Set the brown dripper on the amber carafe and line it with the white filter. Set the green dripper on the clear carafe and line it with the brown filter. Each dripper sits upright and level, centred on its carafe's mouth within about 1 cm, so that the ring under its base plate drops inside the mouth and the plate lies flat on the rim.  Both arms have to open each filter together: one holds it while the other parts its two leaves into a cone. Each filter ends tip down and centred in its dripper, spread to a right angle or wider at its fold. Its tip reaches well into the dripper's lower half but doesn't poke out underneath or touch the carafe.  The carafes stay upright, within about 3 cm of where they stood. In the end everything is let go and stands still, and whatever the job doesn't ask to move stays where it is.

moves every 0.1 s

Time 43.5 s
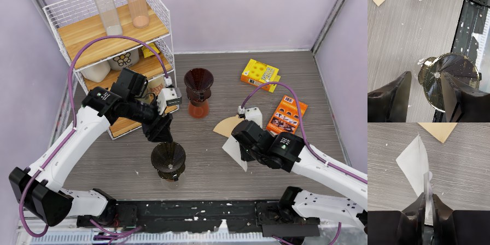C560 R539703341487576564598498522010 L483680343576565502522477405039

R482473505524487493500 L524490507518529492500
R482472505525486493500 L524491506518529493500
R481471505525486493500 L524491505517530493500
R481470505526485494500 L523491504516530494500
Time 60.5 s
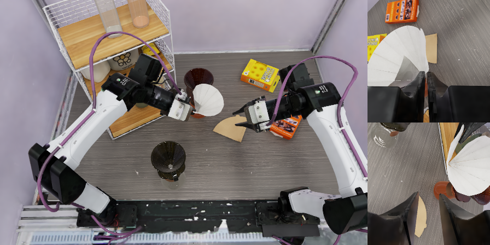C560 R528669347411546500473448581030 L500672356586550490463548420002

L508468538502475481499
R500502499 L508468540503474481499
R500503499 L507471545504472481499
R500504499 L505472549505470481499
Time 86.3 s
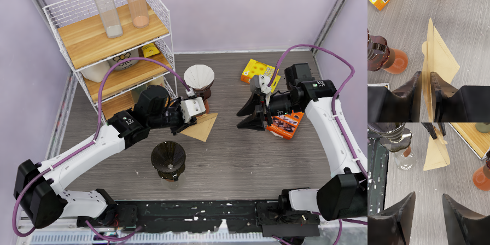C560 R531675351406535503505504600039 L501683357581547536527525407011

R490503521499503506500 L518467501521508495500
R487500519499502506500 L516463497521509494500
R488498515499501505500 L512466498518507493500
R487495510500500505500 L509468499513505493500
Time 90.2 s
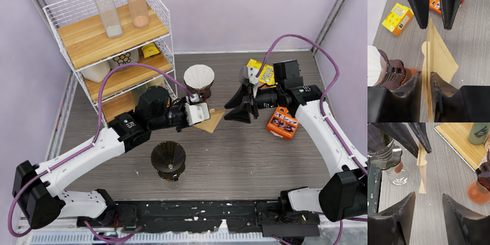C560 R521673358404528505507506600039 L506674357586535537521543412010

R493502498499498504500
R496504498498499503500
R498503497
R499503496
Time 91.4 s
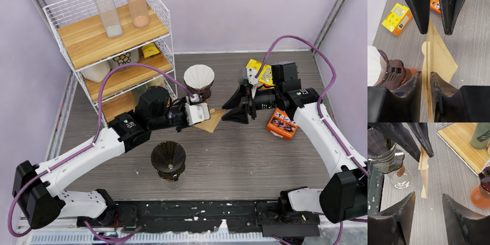C560 R520674357403525504506507600039 L506674357586535537521543412010

hold
R500501500500500499460
R500501500500500499460
R500501500500500499474
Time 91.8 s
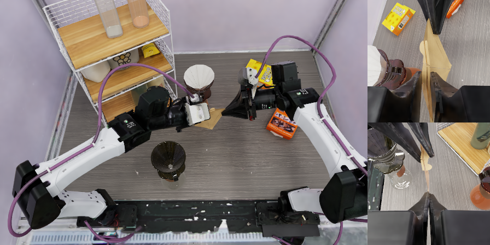C560 R520674357403525503505507600002 L506674357586536537521543412010

hold
hold
hold
hold
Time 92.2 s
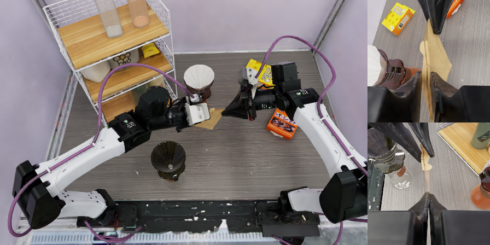C560 R520674357403525503505507600002 L506674357586536537521543412010

hold
hold
hold
R501500502
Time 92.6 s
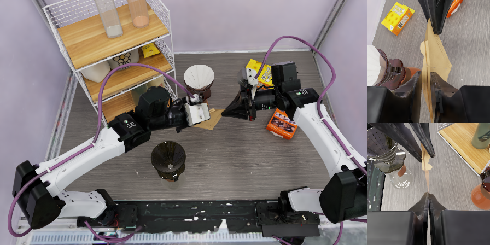C560 R520674357403525503505507600002 L506675357586536537521542412010

R501500502
R501500502
R500500503
R500500503
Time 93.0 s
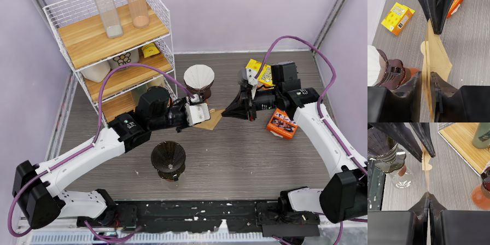C560 R520674356403526503505508600002 L506675357586536537521542412010

R500500503
R500500502
hold
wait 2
L500500501500500500540
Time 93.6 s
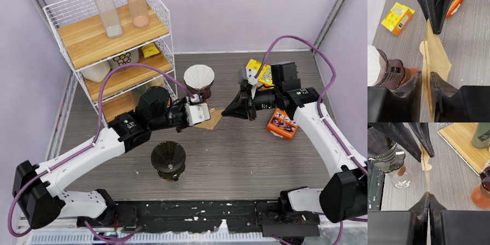C560 R520674357403526503505507600002 L506675357586536537521542412010

L500499501501500500540
L500500500500500500540
L500500499500501500525
L500500500500501500520
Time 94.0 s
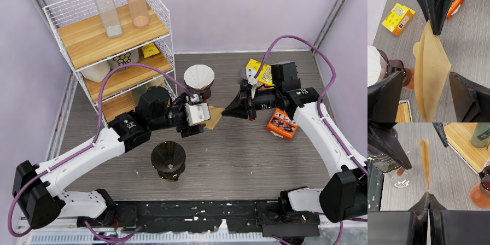C560 R520674357404526504506507600002 L506674357586535537521543412067

L500501500500501500510
hold
hold
hold
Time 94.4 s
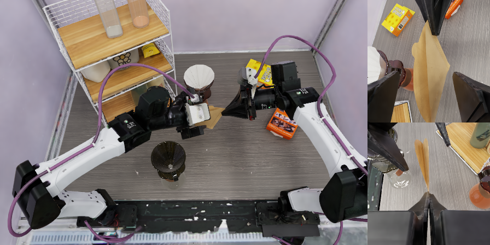C560 R520674357404526504506506600002 L506674356586535537520543412072

L494498499492503502500
L487495498485505504500
L481491497478507506500
L481488493475509506500
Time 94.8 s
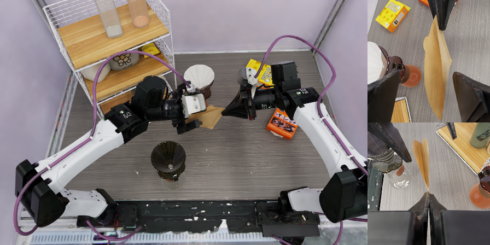C560 R520674357404526504506507600002 L504673359586539533518536409072

L486494487478509506500
L487502482477509506500
L487505481478509507500
L486502483480508506500
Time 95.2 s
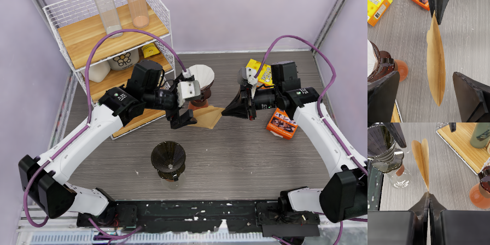C560 R520674357404526504506507600002 L500670358586548518511517402072

L487497486483507505500
L490499485488506504500
L494500486491505503500
L494502486492502505460
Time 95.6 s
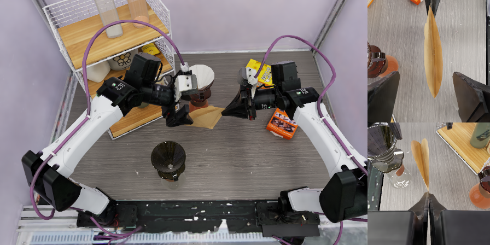C560 R520674357404526504506507600002 L498670357585552510508507401067

L494502488492500508460
L494502489491498510460
L493504490490496512466
L493506490492496511471
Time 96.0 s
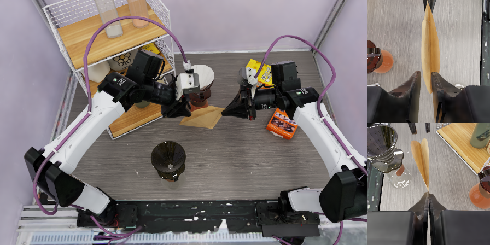C560 R520674357404526504506507600002 L497670356582557508508502400007

L493505491493497509487
L493503492495498506500
L494500494497498504500
L496499495497499503500
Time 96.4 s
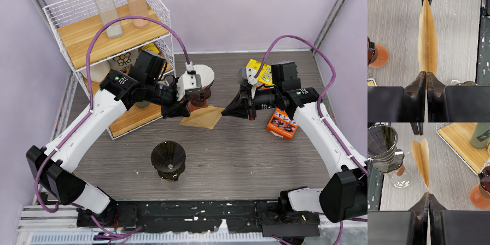C560 R520674357404526504505507600002 L496671355579561507509499400000

L496499495498499503500
L497499495498499502500
L498500496
L499501497
